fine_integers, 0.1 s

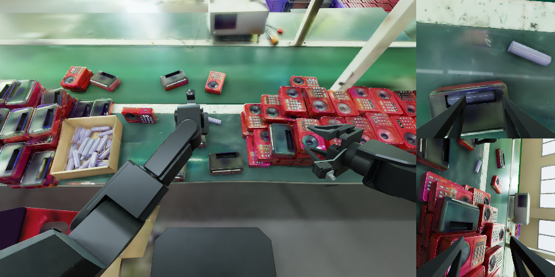R 453 -237 198, 72 48 -50, 52 10 85, 57. L 576 74 55, 37 1 -93, 5 -100 1, 45. Base. Camera 218 24 605, 50 0 -86, 0 -100 0
45253,-23669,19792,13660,20155,13063,5735,57630,7423,5485,30843,837,5837,4489,0,0,0

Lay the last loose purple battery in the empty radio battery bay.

45241,-23664,19782,13666,20166,13055,5777,59267,5740,5782,30502,-999,6186,4596,0,0,-1
